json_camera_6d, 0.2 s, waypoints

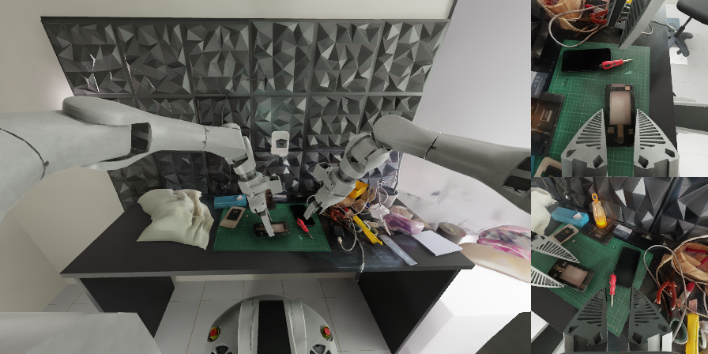R 189 144 723, -21 63 75, 88 -22 43, 56. L 18 195 726, 30 83 46, 10 45 -89, 71. Base. Camera 553, 0 -89 -46
{"right": {"position": [0.189, 0.144, 0.723], "rotation": [-0.432, -0.744, 0.509, 0.878, -0.217, 0.427], "gripper": 0.056}, "left": {"position": [0.018, 0.195, 0.726], "rotation": [0.948, -0.314, -0.054, 0.100, 0.453, -0.886], "gripper": 0.071}, "base": [0.000, 0.000, 0.000]}

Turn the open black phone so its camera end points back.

{"right": {"position": [0.190, 0.144, 0.723], "rotation": [-0.428, -0.748, 0.507, 0.880, -0.217, 0.423], "gripper": 0.056}, "left": {"position": [0.019, 0.193, 0.727], "rotation": [0.924, -0.377, 0.067, 0.245, 0.446, -0.861], "gripper": 0.065}, "base": [0.000, 0.000, 0.000]}
